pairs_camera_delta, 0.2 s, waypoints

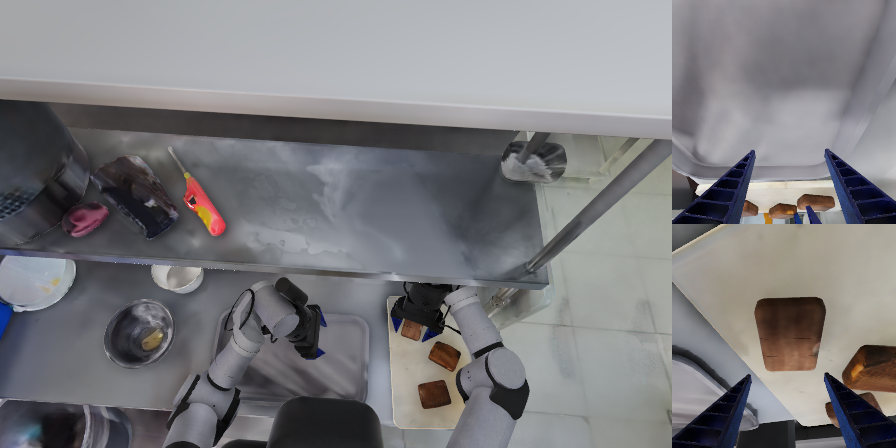R 201 297 1190, -12 69 72, 94 32 -14, 72. L -35 308 1184, 33 46 82, 6 -88 47, 70. Camera 1237, 2 -47 -88

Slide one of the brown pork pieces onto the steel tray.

R: position x=+2 y=-1 z=+0 rotation rx=+0.2 ry=+0.7 rz=-0.2 grip=-1 | L: position x=-1 y=+0 z=+1 rotation rx=+0.0 ry=-0.2 rz=+0.0 grip=-1
